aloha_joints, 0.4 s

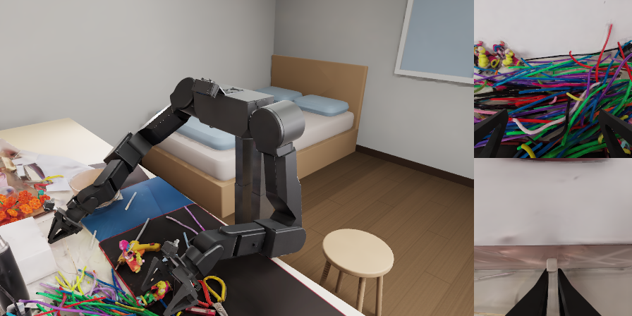R joints -33 42 57 -88 -60 -38 21, 540 -290 37, 81 -2 -59, -2 -100 0, 10. L joints -2 -5 1 113 5 1 -43, 439 232 116, 92 1 -38, 1 -100 -1, 99. Camera 684 778 730, -61 -67 -41, -74 67 0
[-0.041, -0.091, 0.021, 1.966, 0.082, 0.022, -0.744, 0.99, -0.571, 0.729, 1.000, -1.534, -1.045, -0.670, 0.367, 0.10]

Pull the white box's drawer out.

[-0.036, -0.087, 0.017, 1.967, 0.077, 0.024, -0.748, 0.99, -0.533, 0.761, 1.000, -1.610, -1.042, -0.706, 0.351, 0.00]
